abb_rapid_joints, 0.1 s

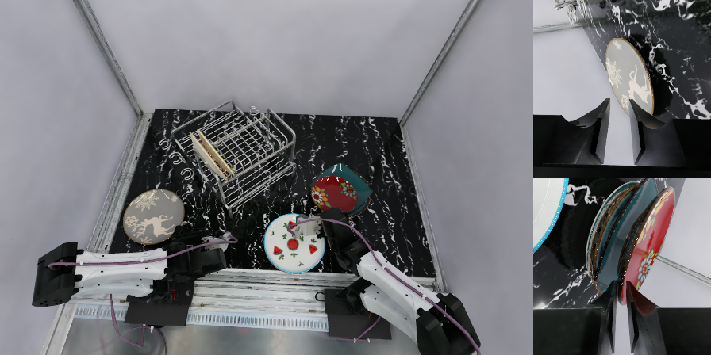R joints 33 53 19 -7 21 -72, 262 -243 104, 79 7 -61, 61 6 79, 7. L joints -73 57 24 -50 -59 4, 170 255 109, 84 19 -51, -48 -19 -86, 22. Camera -144 -25 994, 51 2 -86, 5 -100 1
T_ROB_R: MoveAbsJ [33.5,52.9,18.9,-7.2,21.4,-71.6], vmax, fine, tool0;
T_ROB_R: g_MoveTo 6.8;
T_ROB_L: MoveAbsJ [-73.1,57.2,24.2,-50.3,-59.1,3.5], vmax, fine, tool0;
T_ROB_L: g_MoveTo 21.6;

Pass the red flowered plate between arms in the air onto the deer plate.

T_ROB_R: MoveAbsJ [43.3,43.2,19.9,-11.9,23.7,-74.1], vmax, fine, tool0;
T_ROB_R: g_MoveTo 0.0;
T_ROB_L: MoveAbsJ [-78.9,52.9,23.0,-49.6,-57.7,11.2], vmax, fine, tool0;
T_ROB_L: g_MoveTo 22.5;
